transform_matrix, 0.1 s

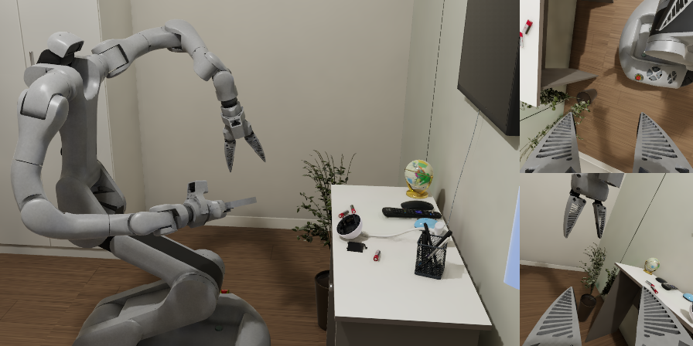R 232 68 62, 57 81 -18, 79 -47 39, 119. L 236 291 123, 22 16 -96, -95 -20 -25, 119. Base. Camera 445 -1697 817, -8 94 -34, 100 8 0
right matrix: -0.235 0.791 0.565 0.232 0.362 -0.468 0.806 0.068 0.902 0.394 -0.176 0.062; gripper: 0.119
left matrix: 0.235 -0.946 0.222 0.236 -0.966 -0.201 0.165 0.291 -0.112 -0.253 -0.961 0.123; gripper: 0.119
base: 0.000 0.000 0.000

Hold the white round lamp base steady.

right matrix: -0.235 0.790 0.566 0.233 0.361 -0.470 0.806 0.068 0.902 0.394 -0.175 0.062
left matrix: 0.236 -0.946 0.222 0.236 -0.965 -0.202 0.165 0.291 -0.112 -0.253 -0.961 0.123
base: 0.009 -0.005 0.000
